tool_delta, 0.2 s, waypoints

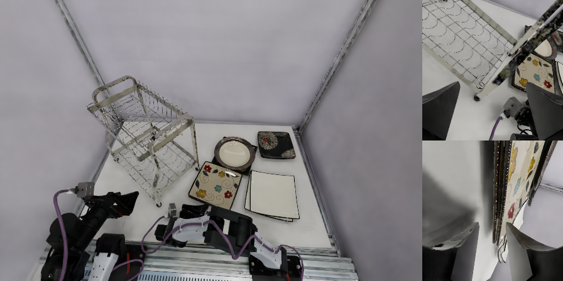R -22 844 294, 30 47 83, 14 -88 45, 36. L -303 635 274, 25 16 95, 89 -43 -16, 90. Camera 874, 1 77 64, 100 -1 0

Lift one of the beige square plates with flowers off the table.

R503514498493500498499 L500500500
